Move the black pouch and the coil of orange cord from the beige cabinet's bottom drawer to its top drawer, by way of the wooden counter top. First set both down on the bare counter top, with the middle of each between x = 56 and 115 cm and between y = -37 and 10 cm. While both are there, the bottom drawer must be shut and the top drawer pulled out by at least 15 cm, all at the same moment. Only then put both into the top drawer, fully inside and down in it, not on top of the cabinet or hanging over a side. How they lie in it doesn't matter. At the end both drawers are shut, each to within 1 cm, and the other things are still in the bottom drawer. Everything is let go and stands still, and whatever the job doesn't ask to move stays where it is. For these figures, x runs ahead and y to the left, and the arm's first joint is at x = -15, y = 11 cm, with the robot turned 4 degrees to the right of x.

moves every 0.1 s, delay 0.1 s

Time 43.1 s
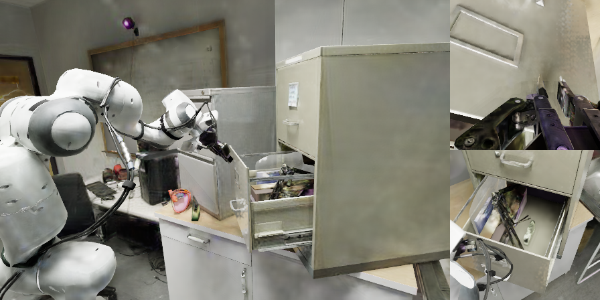C513 R504568493558578525446514583020e411510371

R586494517494493486500
R586493517494493486500
R583493517494494486500
R580492517494494486500
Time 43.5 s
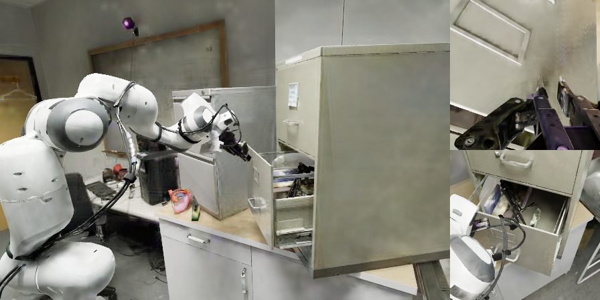C513 R523569495563574525441523577020e415511382

R573492517495495487500
R567492516496495488500
R560491515496496489500
R554491515497496490500
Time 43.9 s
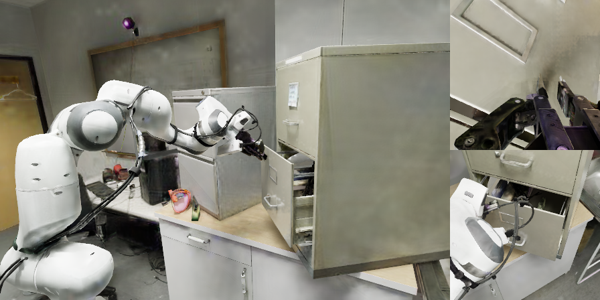C513 R539569497567570525439532573020e419515393

R548491514497496491500
R544491514498496491500
R540491513499497492500
R537491512499497492500
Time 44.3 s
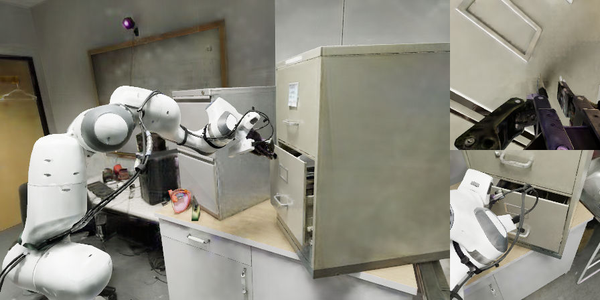C513 R549569498569568524439538569020e422518400

R533491512500497493500
R531491511500497493500
R528491511500498494500
R527492510500498494500
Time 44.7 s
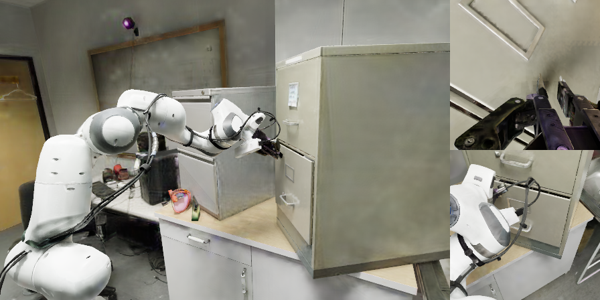C513 R555569500571566524439541567020e425520403

R525492510500498494500
R524492509500498495500
R523492509501498495500
R522492509501498495500
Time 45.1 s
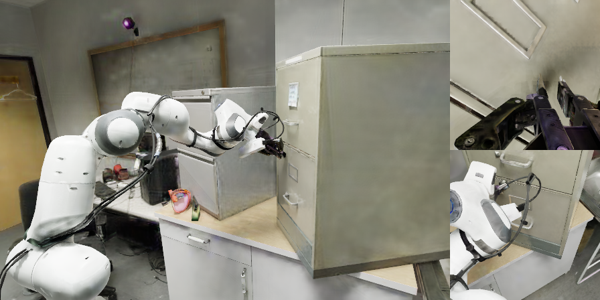C513 R558569500572565524439543566020e427522405

R520493508501498495500
R520493507501499495500
R521493506501499495500
R521493506501499495500
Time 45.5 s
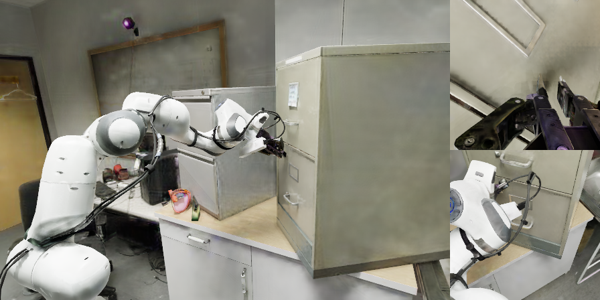C513 R559568501571565525438543565020e427522405

R521493506501500495500
R521493506501500495500
R521493506501500495500
R521493506501500495500
R505494501501500495536
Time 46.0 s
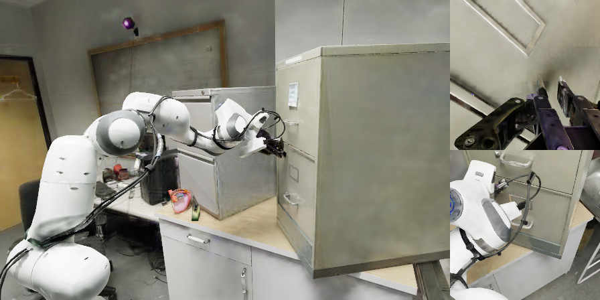C513 R559568501571565525438543565020e427522405

R489494497501499495536
R481491496501499496534
R475490493501499498524
R461494494500497503516
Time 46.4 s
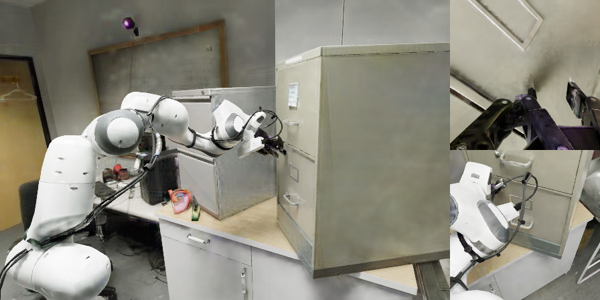C513 R557567502573563525439546564044e426522405

R447500498499496507507
R429514505496493511500
R415525511493490515500
R405536517492486517500
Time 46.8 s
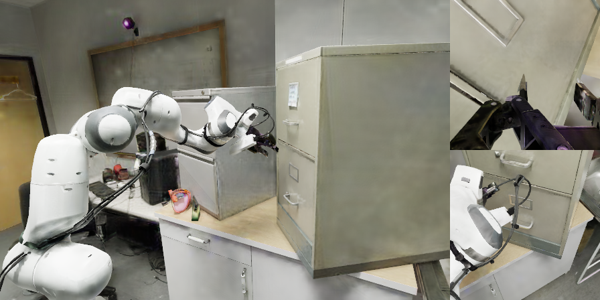C513 R546566505569566528434543561055e422518401

R402542520492484518500
R402546520492483517500
R404547520493483517500
R405547519493483515500
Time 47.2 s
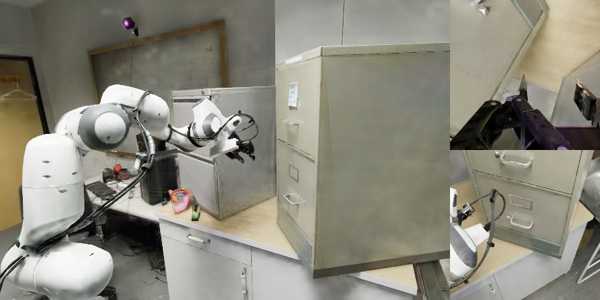C513 R520578515553578533419535547055e418516398

R406545518494483514500
R406543517494483513500
R405542516495483512500
R407541515496484510500
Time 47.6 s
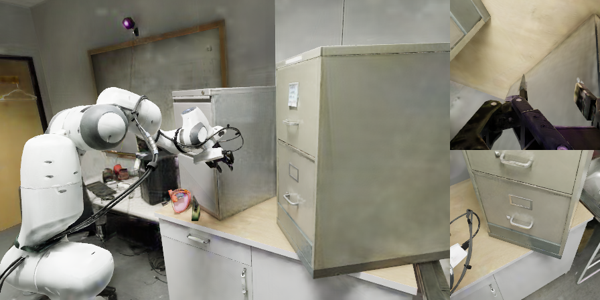C513 R494591525536586537408526530055e415516399

R410540515496484509500
R415542516497485507500
R421543519499486506500
R435545520500488505500
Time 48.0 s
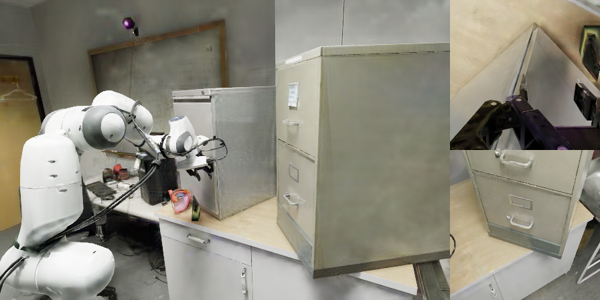C513 R468603532522590538403518514055e412516401

R446546520500490504500
R465543518500493502500
R478539516501495501500
R489526511501497501500
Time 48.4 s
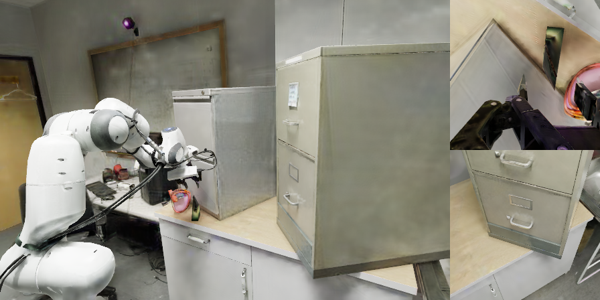C513 R452616538515591539401514504055e410519407

R494514507
R496504504
R496499503
R496498502
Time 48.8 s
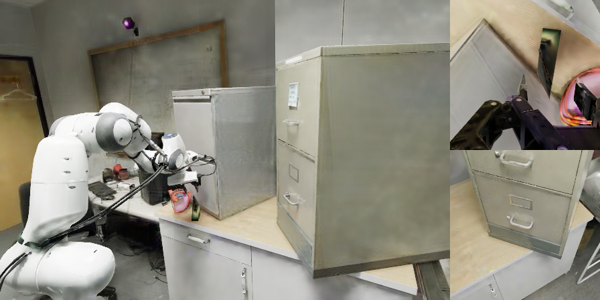C513 R451621540514591540401514503055e410521410

R496500501
R497500500
R498501500
hold
